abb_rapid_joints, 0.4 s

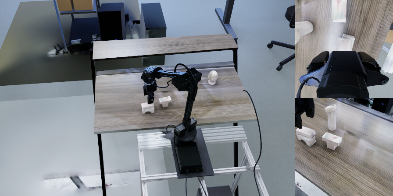R joints 30 -2 31 1 60 109, 223 133 93, 0 0 -100, -98 -18 0, 55. Camera -757 253 1090, 70 -8 -71, -12 -99 0
MoveAbsJ [29.7,-2.0,31.3,0.9,60.5,108.6], vmax, fine, tool0;
g_MoveTo 54.7;

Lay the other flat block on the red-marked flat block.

MoveAbsJ [30.8,-0.5,32.6,1.0,57.7,109.0], vmax, fine, tool0;
g_MoveTo 56.0;
